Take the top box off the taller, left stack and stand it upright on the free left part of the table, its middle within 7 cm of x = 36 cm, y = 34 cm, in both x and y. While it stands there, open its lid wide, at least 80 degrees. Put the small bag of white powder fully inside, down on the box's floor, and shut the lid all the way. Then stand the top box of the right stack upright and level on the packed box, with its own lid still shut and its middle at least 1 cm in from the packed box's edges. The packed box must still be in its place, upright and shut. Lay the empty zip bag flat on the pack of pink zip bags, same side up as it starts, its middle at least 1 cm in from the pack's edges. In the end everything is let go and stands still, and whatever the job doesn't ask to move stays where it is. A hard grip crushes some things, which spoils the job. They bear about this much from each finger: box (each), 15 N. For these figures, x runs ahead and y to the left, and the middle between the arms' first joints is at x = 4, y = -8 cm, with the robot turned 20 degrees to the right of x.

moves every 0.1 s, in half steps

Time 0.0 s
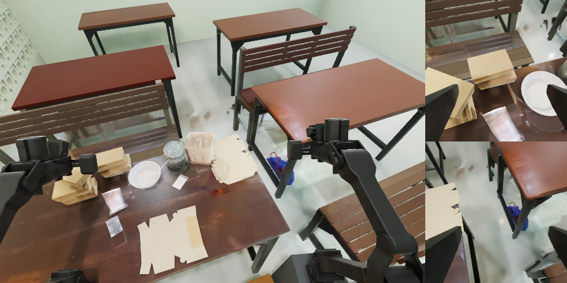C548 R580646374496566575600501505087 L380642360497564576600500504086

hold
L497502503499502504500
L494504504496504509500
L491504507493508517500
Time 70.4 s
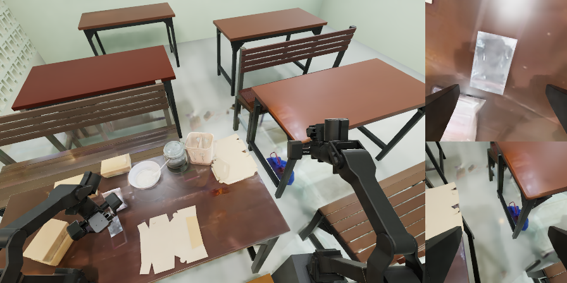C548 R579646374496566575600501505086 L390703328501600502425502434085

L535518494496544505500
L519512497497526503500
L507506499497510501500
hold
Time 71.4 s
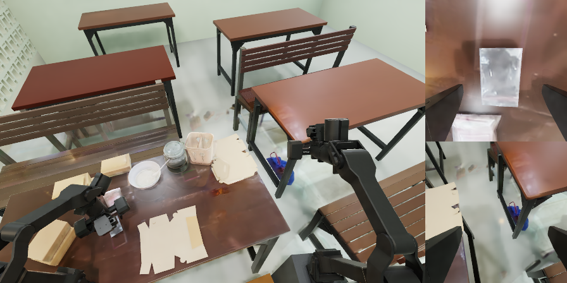C548 R579646374496566575600501505086 L392705328501600500418501443079

L500522504500502500495
L500516504500502500495
L499514502500500500495
L500516500500500500495
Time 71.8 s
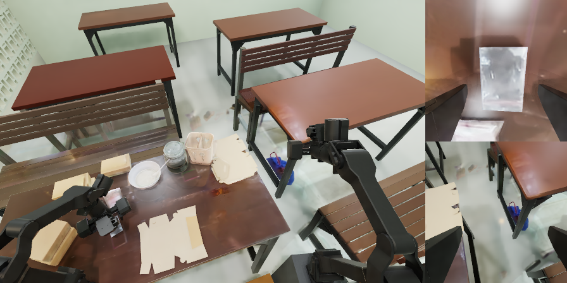C548 R579646374496566575600501505086 L392709329501600501417501444067

L500518500500500500495
L500514500500500500495
L499510497498500499495
L499508497
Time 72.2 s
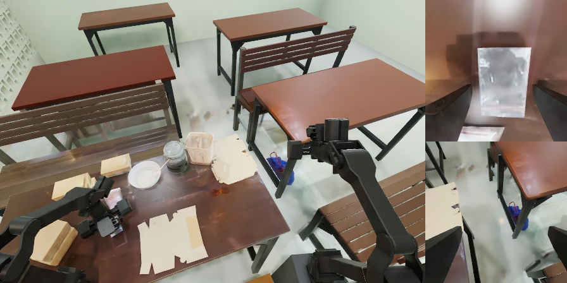C548 R579646374496566575600501505086 L392711329501600501417501444060

L501508498
L501506498
L500504500
L501504498500500500495
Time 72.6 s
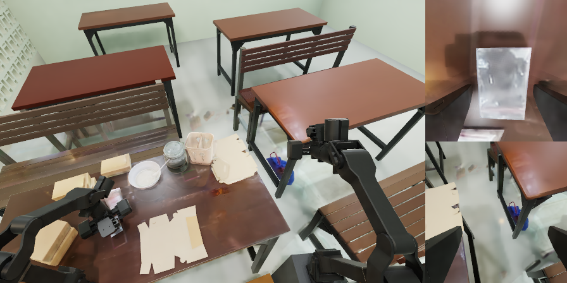C548 R579646374496566575600501505086 L392712329501600500417501444059

L501502498500500500495
L499502497500500500495
L500498500500500500495
L503498499500500500495
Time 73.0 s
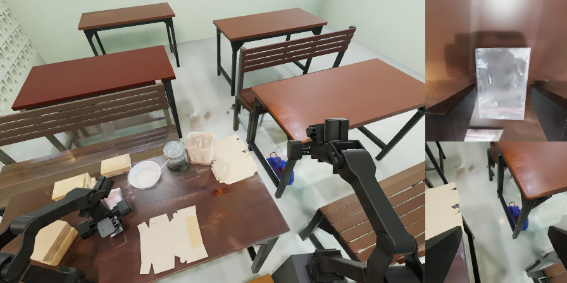C548 R579646374496566575600501505086 L392712329500600500417501444049

L502500501500500500495
L500500500500500500495
L500500500500500500495
L500500500500500500495
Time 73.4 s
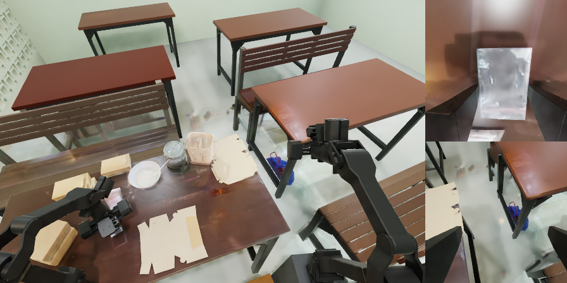C548 R579646374496566575600501505086 L392712329500600500417501444046

L500500500500500500495
L500500500500500500495
L500494500500500500508
L500490500
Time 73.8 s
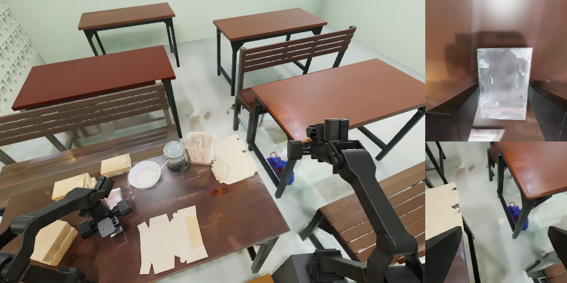C548 R579646374496566575600501505086 L392711329500600501417501444046

L500482500
L500478500
L500480500
L501486498
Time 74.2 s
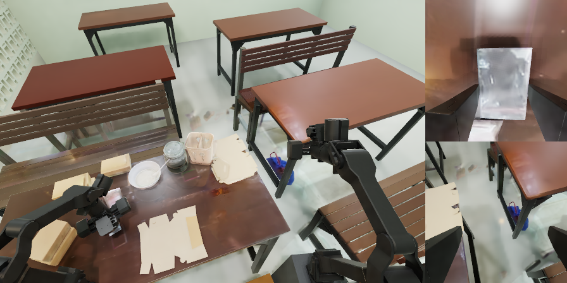C548 R579646374496566575600501505086 L392708329500600500417500444046

L500492500
hold
hold
hold
L499496513
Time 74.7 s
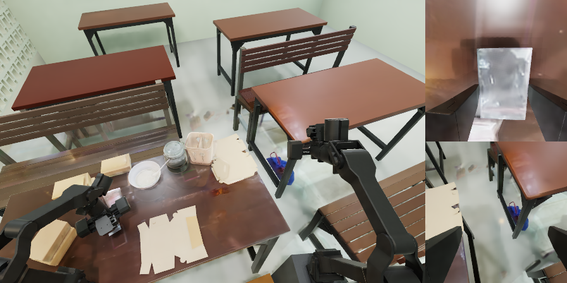C548 R579646374496566575600501505086 L392707329500600500417501444046

L493490545
L483486581
L474486604
L466492607
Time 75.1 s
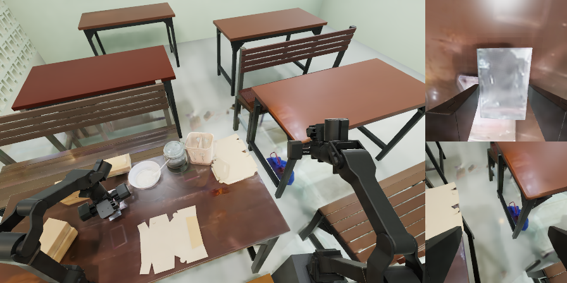C548 R579646374496566575600501505086 L388705345501600500417501444046

L466498592502502501500
L476502559
L490502524
L497502503
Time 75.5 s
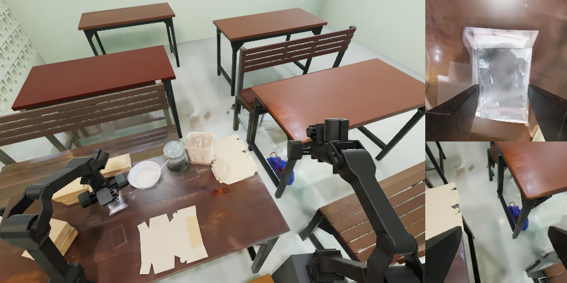C548 R579646374496566575600501505086 L384705355501600501417501445046

hold
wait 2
L500504500
L500508500
L501510503
